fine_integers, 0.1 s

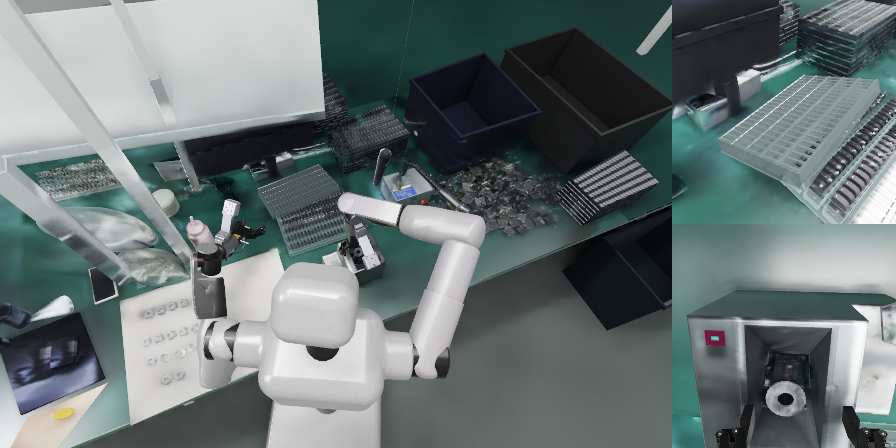R 403 -64 152, 3 -6 -100, -44 90 -6, 70. L 469 304 152, 79 -25 -56, -29 -96 2, 70. Camera -176 -31 1298, 51 3 -86, 8 -100 1
40332,-6381,15234,-7091,30413,-974,7040,46934,30408,15191,26195,-3800,13817,7040

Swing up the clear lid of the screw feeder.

40482,-6526,15298,-7047,30405,-1048,7040,46934,30408,15192,26195,-3800,13817,7040
